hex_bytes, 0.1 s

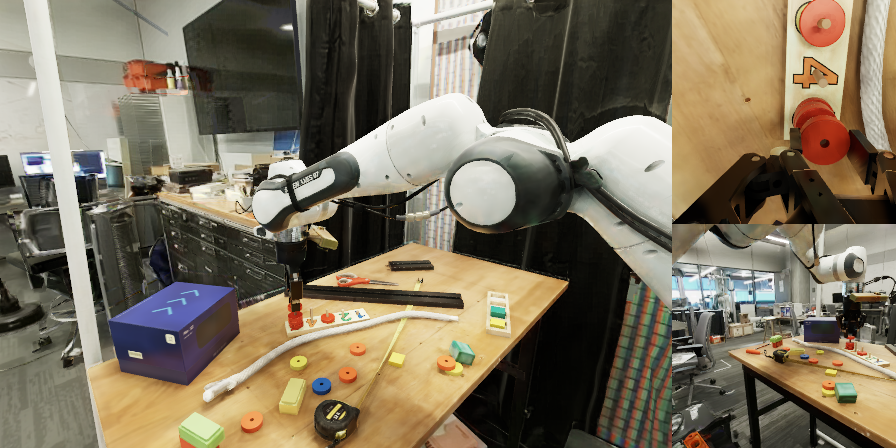R -114 396 745, 1 100 -1, 27 -1 -96, 35. Camera 470, -1 25 97, 100 3 0

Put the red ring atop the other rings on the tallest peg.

802802817800800800C01
